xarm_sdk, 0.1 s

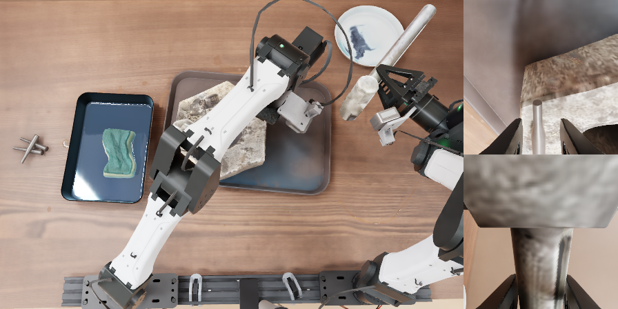R 408 -265 219, 71 70 1, -1 0 100, 31. L 386 -43 109, 13 8 -99, -86 50 -8, 27. Camera 28 40 913, 30 -1 -95, -2 -100 1
right.set_servo_cartesian([407.5, -265.2, 219.1, 89.4, 0.5, 134.4])
right.set_gripper_position(274)
left.set_servo_cartesian([385.6, -42.6, 109.3, -175.6, 7.5, -119.3])
left.set_gripper_position(241)

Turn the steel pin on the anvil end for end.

right.set_gripper_position(0)
left.set_servo_cartesian([387.7, -41.7, 87.3, -177.8, 8.1, -119.6])
left.set_gripper_position(235)
